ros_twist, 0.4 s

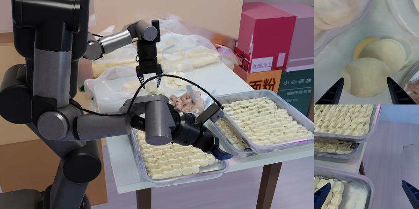R 427 -319 153, 77 21 -60, 23 -97 -5, 101. L 370 309 67, 8 1 -100, 96 -27 7, 60. Camera 27 -1058 769, 23 84 -50, 96 -26 0

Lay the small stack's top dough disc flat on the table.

right_twist: {linear: {x: 0.000, y: 0.000, z: 0.000}, angular: {x: 0.00, y: 0.00, z: 0.00}}
right_gripper: {position: 0.101}
left_twist: {linear: {x: -0.054, y: -0.006, z: -0.008}, angular: {x: -0.01, y: 0.03, z: -0.03}}
left_gripper: {position: 0.047}
